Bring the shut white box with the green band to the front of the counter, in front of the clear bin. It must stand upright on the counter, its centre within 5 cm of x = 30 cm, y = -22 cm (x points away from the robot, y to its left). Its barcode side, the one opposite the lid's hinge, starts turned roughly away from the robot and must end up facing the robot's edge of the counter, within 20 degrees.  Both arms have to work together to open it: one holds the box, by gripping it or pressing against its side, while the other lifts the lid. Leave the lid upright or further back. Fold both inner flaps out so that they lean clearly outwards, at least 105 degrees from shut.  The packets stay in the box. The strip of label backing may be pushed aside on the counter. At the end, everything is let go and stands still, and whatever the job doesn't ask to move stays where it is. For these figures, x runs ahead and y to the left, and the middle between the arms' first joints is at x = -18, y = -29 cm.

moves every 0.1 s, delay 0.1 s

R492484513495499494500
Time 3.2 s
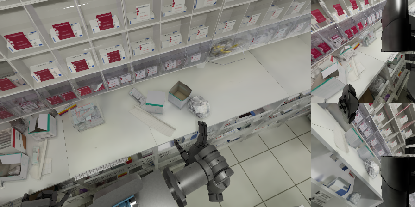C558 R551793371460537584410503456162e586788306 L340791289459534585590500544168e341777226

R483467526490498489500
R481459529490496489500
R482458529490496489500
R482458530491497489500
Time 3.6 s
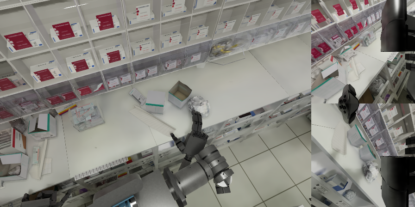C558 R543780383467559573413511451162e593785316 L340791289459534585590500544168e341777226

R482459530490497488500
R482459530490497488500
R483458530490498489500
R482458529490498489500
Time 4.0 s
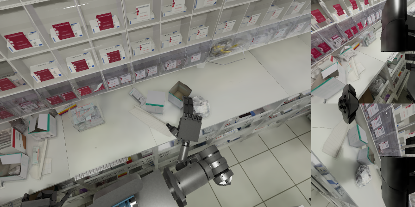C558 R535765396478577560419520445162e594783327 L340791289459534585590500544168e341777226

R482458529490497490500
R490473517495498495500
R498489504
R502498500e497502496
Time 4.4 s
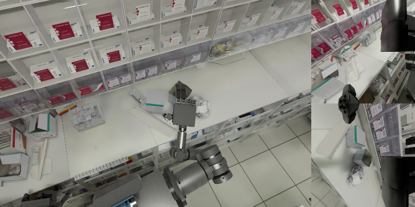C558 R529754404484583553423523440162e588783334 L340791289459534585590500544168e341777226

R502498500e497503496
R502498500
R502498500
hold
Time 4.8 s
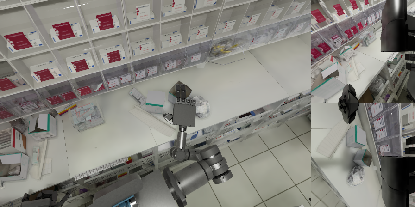C558 R530754404484584552423522441162e588783333 L340791289459534585590500544168e341777226

hold
hold
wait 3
R498502502e497500501
R493508507497500496500e493500505
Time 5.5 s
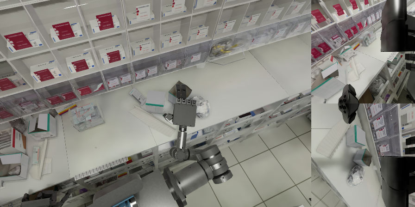C558 R530754404484583553422523441162e587783334 L340791289459534585590500544168e341777226

R487515514495500492500e488499510
R481521520493499489500e485498514
R478526526491499486500e481496518
R476528530489499485500e477494521
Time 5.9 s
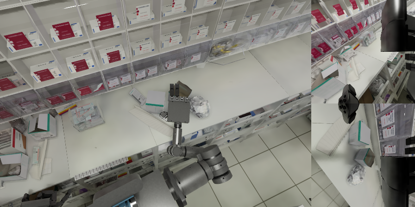C558 R523764412498590543427529438162e581782339 L340791289459534585590500544168e341777226

R476528533488499483500e474491523
R477527534487499483500e473488525
R479525535486499483500e472484525
R481521534486499484500e472481525
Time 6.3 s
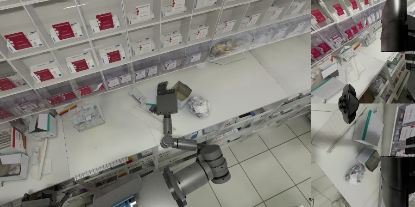C558 R513777427523594524437533430162e571777348 L340791289459534585590500544168e341777226

R484516532487499486500e473479524
R487511529487498487500e475477521
R488507526487498489500e476476519
R489502522488498492500e477475517
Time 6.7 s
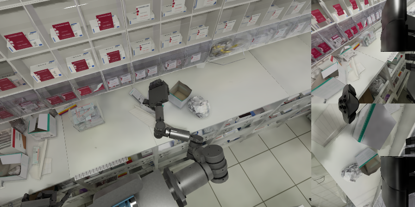C558 R507783439542591505445530422162e560768357 L340791289459534585590500544168e341777226

R491498518489498494500e480476514
R493497515491499495500e483478511
R494496511493499497500e487482509
R496496508495499498500e491487506
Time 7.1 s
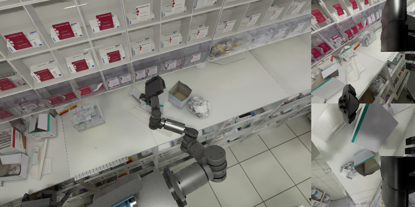C558 R504783445549587494449522417162e553760362 L340791289459534585590500544168e341777226

R498497505e495492503
R499498501e498497501
hold
hold
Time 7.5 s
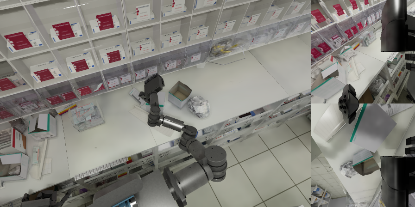C558 R504782447549587492450521416162e551757363 L340791289459534585590500544168e341777226

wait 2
R498506499499499500500
R496512498
R496513497
R498514498
R500514499
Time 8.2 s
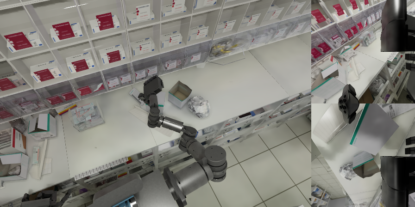C558 R502787446549587492451520415162e551759362 L340791289459534585590500544168e341777226

R501514500
R501515500e500510493
R501511500e499509493
R499512499
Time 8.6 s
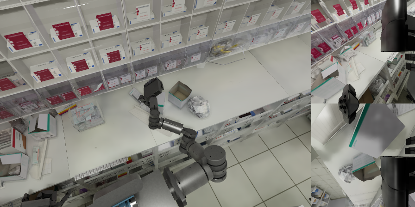C558 R503793446549587492451520415162e551761361 L340791289459534585590500544168e341777226

R500513500
R501515499
R501515500
R500512500
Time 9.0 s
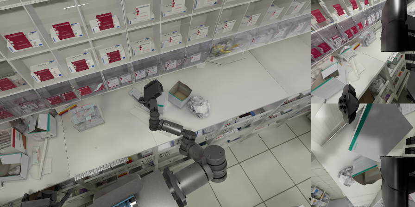C558 R502798446549587492451520415162e551763359 L340791289459534585590500544168e341777226

R500511500
R500512500
R501508499
R501503500500499500460
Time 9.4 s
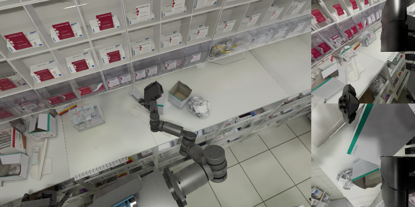C558 R503802446549587492451520415162e551764358 L340791289459534585590500544168e341777226

R500501500500499500460
R501500500500500500460
R500500500500500500468
R500500500500500500484
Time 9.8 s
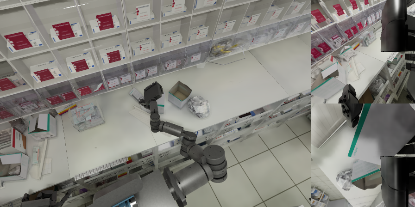C558 R502802446549587492451520415103e552765358 L340791289459534585590500544168e341777226

R500500500500500500491
R500500500500500500493
R500500500500500500493
R500500500500500500492
R499493500
R498486500
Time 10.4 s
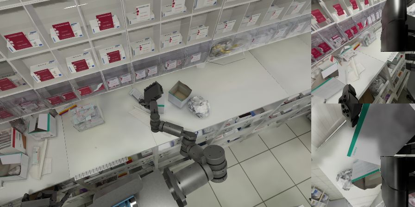C558 R503802445550586492451520415101e551764359 L340791289459534585590500544168e341777226

R496473501
R495463501
R495476501
R498493500
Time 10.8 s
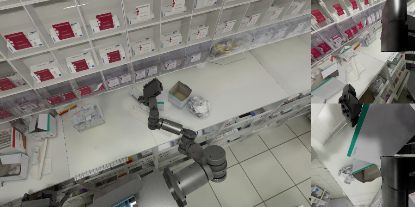C558 R501790446549587493451520415101e550761360 L340791289459534585590500544168e341777226

hold
Re497503497
Re497503497
hold
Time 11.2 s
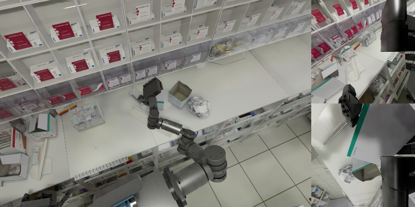C558 R501791446549587492451520415101e549761360 L340791289459534585590500544168e341777226

hold
hold
hold
hold
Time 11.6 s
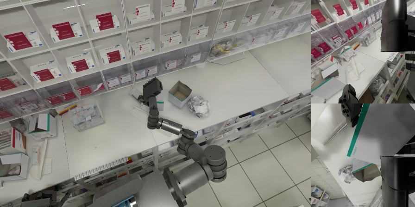C558 R501791446549587492451520415101e549761360 L340791289459534585590500544168e341777226

hold
R496500496500498500490
R492500491500496500490
R491500489500495500490
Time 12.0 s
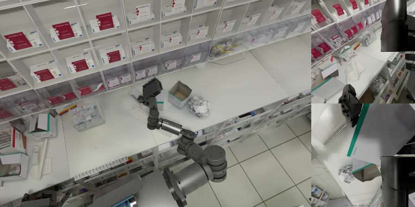C558 R499791444549587493454520414101e550762359 L340791289459534585590500544168e341777226

R492501490500495500490
R492501490500495500504
R492500489500494500500
R491500489500494500490
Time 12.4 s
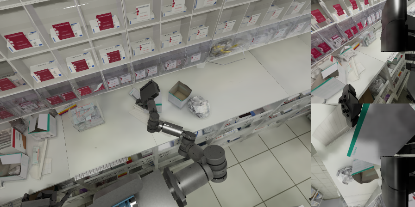C558 R496791439550586497461520410101e551765358 L340791289459534585590500544168e341777226

R491500489500494500490
R491500489500494500504
R491500489500494501500
R494500493500496501490
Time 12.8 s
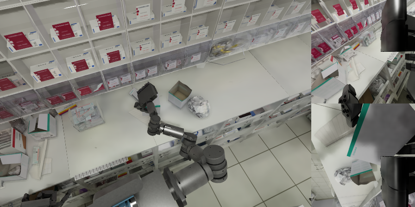C558 R492791434550587502469520407101e553767357 L340791289459534585590500544168e341777226

R495500493500496500490
R493500490500494500504
R491500489500493500500
R491500489500493500490
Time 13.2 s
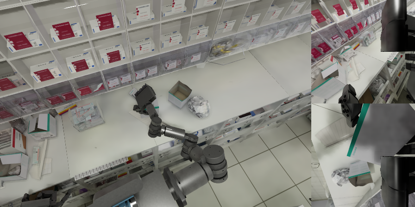C558 R489791431549587506477520405101e555768356 L340791289459534585590500544168e341777226

R491500489500494500490
R492500490500494500504
R491500490500494500500
R491500489500494500490
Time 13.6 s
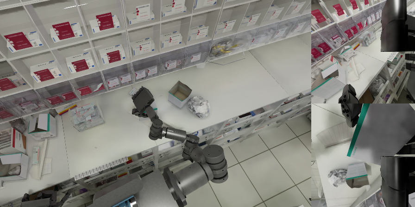C558 R485791426549587510486520403101e557769356 L340791289459534585590500544168e341777226

R491500489500493500490e510496506
R491500489500493500504e511495508
R493499491501494500500
R492500491500494500490
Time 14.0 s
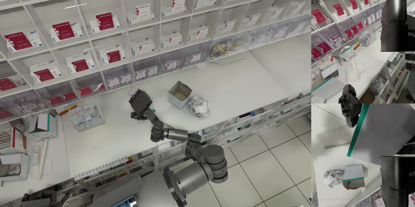C558 R481791421547587515495520402101e559769357 L340791289459534585590500544168e341777226

R492500491500494500490
R491499490500493500504
R491500489500493500500e509493508
R492500489500494500490e509491509
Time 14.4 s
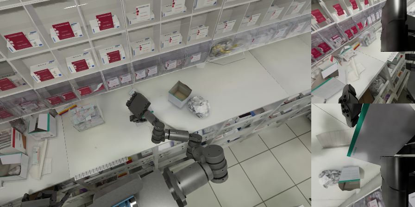C558 R477792416545587519505519402101e561768358 L340791289459534585590500544168e341777226

R493499491501494500490
R492499492500494500504
R492500491500494500500
R491499490500493500490
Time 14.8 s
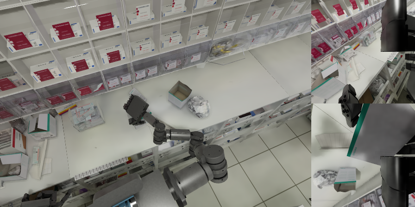C558 R474791413543587524514519403101e564766360 L340791289459534585590500544168e341777226

R491500490500493500490e506493507
R492500491500494500504e506492507
R492499491501493500500
R492499491500494500490
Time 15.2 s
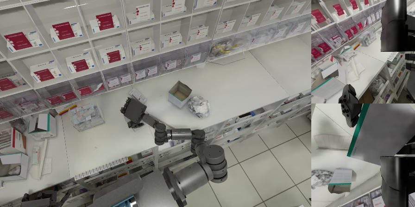C558 R470791408540587528525520405101e565765361 L340791289459534585590500544168e341777226

R493500491500495500490
R491499491500494500504
R491499490500493500500e504492506
R491499490500493500490e504492506
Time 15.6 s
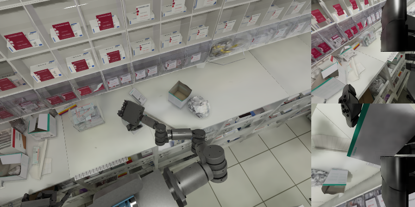C558 R466791404538587531533519408101e566764362 L340791289459534585590500544168e341777226

R492499491501493500490
R493499493500495500504
R493500492500495500500
R491500491501493500490
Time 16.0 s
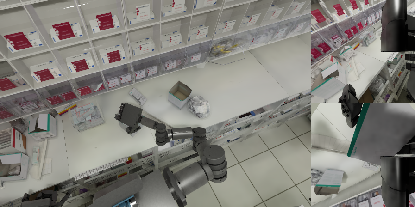C558 R463791400535587535541519411101e566761364 L340791289459534585590500544168e341777226

R490500490500493500490
R491500490500493500504e501491506
R491500490500493500500e502491506
R493500494501495500490
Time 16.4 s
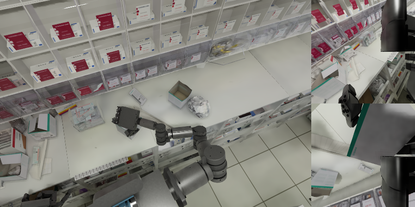C558 R459792395531587538551519416101e566760365 L340791289459534585590500544168e341777226

R492500493500495501490
R492502491500493500504
R491503490500493500500
R491502491500494500490
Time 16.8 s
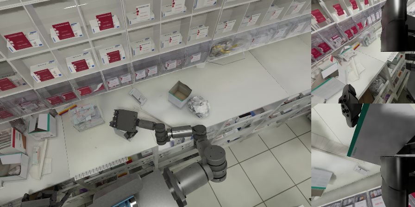C558 R456793392527587541558519421101e566758366 L340791289459534585590500544168e341777226

R491502491500494500490
R492502492500494500504
R492502492500494500500e499492504
R491502492500494500490
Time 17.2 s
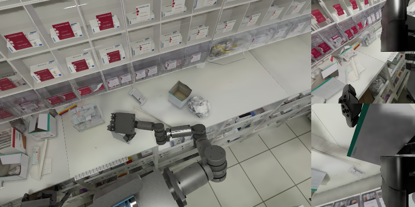C558 R452793387522588543565519427101e565757366 L340791289459534585590500544168e341777226

R491502492501493500490
R491502491501493500504
R491502491500493500500
R493502492500495500490
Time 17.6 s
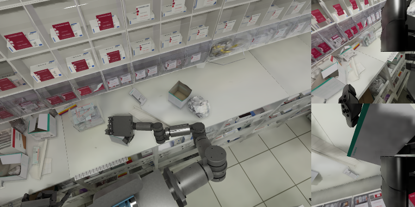C558 R448795384518587546573520434101e564754368 L340791289459534585590500544168e341777226

R493502493500495500490
R491502491500493500504
R490501491500493500500
R490502491500493500490
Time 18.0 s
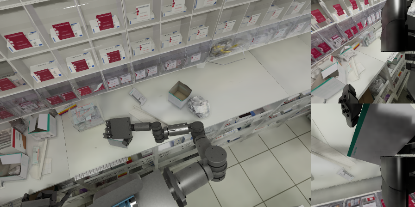C558 R445796380514587547578519441101e561753368 L340791289459534585590500544168e341777226

R490502491501493500490
R493502493501495500490
R493502493500495500504
R491502491500493500500
